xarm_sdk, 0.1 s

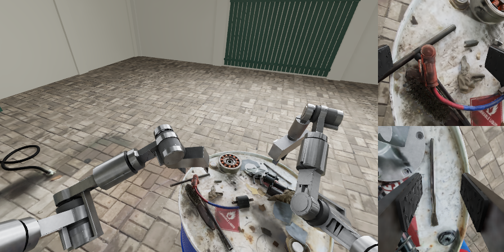R 672 -432 84, 26 -6 -96, 48 -86 18, 39. L 592 -34 104, 35 -32 -88, -20 -94 26, 94. Base. Camera 55 -2 688, 83 -1 -55, -1 -100 0
right.set_servo_cartesian([672.0, -432.3, 83.7, 169.2, -11.1, 31.6])
right.set_gripper_position(351)
left.set_servo_cartesian([592.0, -33.8, 103.9, 163.2, -23.6, -5.4])
left.set_gripper_position(850)
base.move(0.0, 0.0, 0.0)

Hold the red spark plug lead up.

right.set_servo_cartesian([671.6, -432.8, 85.2, 168.5, -11.0, 31.8])
right.set_gripper_position(344)
left.set_servo_cartesian([592.1, -33.8, 104.0, 163.2, -23.7, -5.4])
